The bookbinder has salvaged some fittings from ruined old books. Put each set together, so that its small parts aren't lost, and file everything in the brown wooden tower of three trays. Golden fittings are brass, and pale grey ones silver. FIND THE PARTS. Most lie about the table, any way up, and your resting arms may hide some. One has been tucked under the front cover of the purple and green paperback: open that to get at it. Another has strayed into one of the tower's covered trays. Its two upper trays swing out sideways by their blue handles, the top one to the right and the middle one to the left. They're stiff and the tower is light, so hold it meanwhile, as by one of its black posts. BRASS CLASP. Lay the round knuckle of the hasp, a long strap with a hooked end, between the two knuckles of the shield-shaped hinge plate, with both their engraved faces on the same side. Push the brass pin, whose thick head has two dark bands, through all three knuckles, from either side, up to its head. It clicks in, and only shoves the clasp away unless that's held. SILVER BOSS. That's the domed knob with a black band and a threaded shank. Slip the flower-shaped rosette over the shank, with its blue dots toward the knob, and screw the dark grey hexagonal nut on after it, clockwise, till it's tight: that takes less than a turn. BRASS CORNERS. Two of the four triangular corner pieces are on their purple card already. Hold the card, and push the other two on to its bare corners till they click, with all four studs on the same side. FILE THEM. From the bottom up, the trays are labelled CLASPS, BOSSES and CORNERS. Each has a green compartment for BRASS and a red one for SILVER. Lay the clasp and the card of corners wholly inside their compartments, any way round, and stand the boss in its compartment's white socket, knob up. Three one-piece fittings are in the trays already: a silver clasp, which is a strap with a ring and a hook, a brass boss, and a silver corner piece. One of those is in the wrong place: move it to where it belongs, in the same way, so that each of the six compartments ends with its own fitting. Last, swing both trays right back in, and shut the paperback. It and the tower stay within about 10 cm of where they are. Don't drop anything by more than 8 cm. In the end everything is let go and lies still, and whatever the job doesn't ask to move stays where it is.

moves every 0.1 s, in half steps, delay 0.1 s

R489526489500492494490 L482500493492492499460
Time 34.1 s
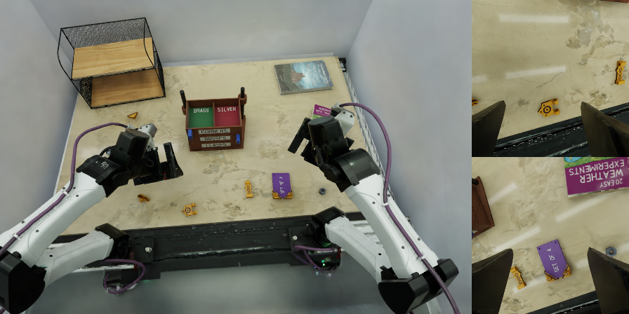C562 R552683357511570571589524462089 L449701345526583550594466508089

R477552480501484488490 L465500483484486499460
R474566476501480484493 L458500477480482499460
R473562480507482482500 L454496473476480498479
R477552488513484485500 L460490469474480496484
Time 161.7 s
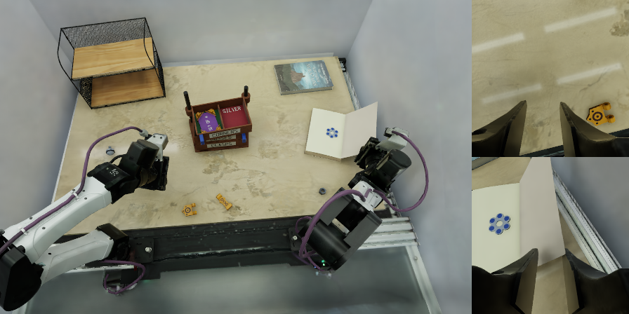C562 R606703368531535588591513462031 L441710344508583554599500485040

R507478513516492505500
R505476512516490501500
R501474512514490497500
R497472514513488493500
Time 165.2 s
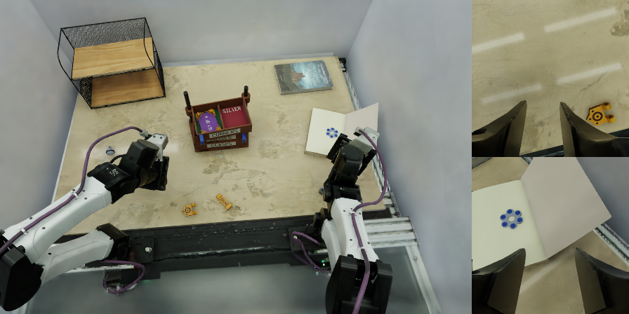C562 R591705367558535573578499438059 L441710344508583554599500485040

R500458552527580486500
R493448566535578485500
R489458565535574485500
R500476532529558488500
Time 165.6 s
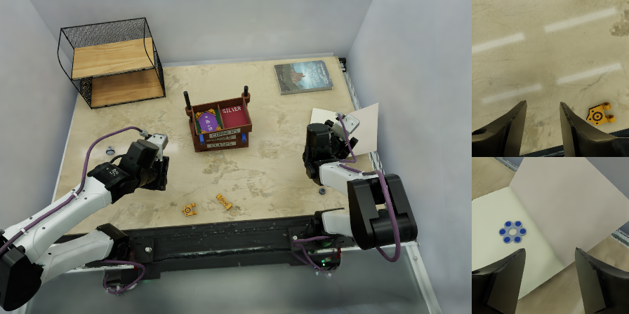C562 R588703380579528555558495419059 L441710344508583554599500485040

R500500522519552487500
R503514514511546489500
R498522522505540488500
R497528518503532488500
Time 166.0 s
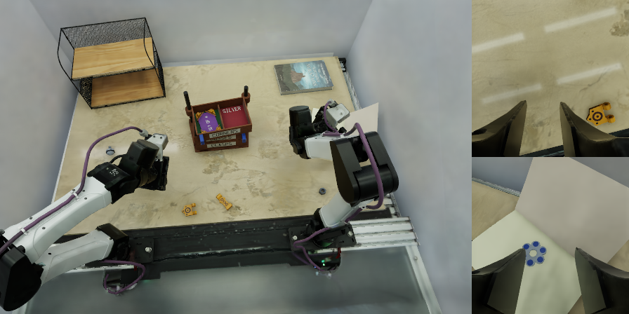C562 R587704389589523539540501408059 L441710344508583554599500485040

R502528498499526486500
R505524492499522486500
R505518490497518486500
R505510490499514486500
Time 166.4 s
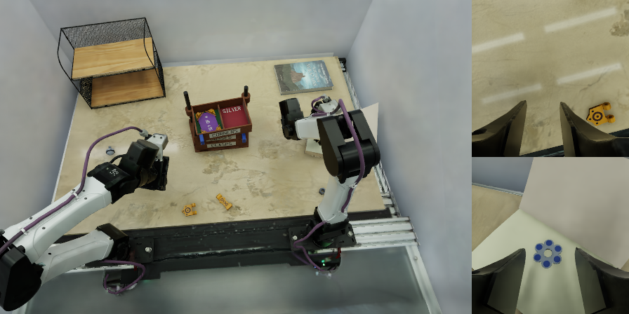C562 R586709393592523530531501405059 L441710344508583554599500485040

R505506488499512486500
R505506488497510486500
R505504490497510484500
R505504492497508484500
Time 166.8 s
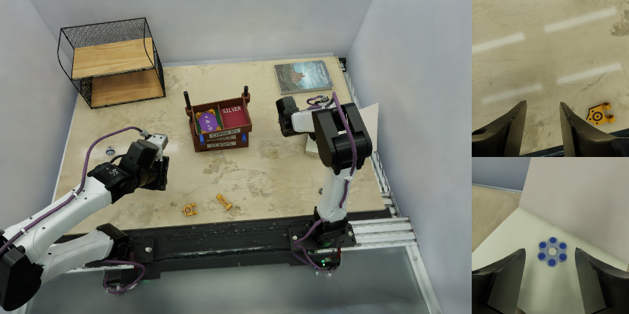C562 R586711395594523527527502404059 L441710344508583554599500485040

R505500488497508484500
R505496482495506484500
R505490482495504484500
R507488480495502484500
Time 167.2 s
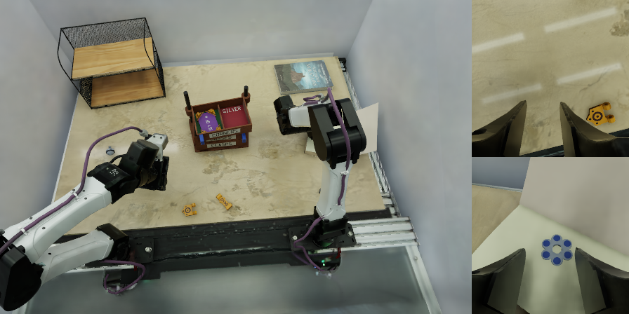C562 R586712395594523524524502403059 L441710344508583554599500485040

R507488480495500484500
R505488482497500484500
R505490482497500486500
R503494484497500490500
